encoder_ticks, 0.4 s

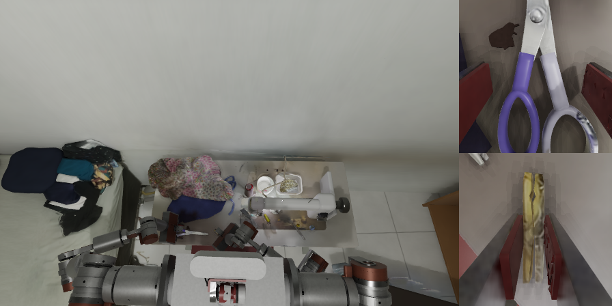R joints 108 -98 -144 -83 9 77 4, 236 64 31, 24 30 -92, 78 -62 -1, 13. L joints -85 -50 154 -120 -20 62 25, 245 284 23, 1 -34 -94, -100 0 -1, 60. Camera 28 -12 1475, 44 3 -90, 4 -100 -1
3275,935,414,1106,2148,2923,2092,13,1080,1482,3796,686,1816,2758,2328,60

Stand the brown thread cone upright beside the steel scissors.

3280,940,407,1118,2156,2911,2091,35,1078,1520,3709,691,1616,2658,2487,62
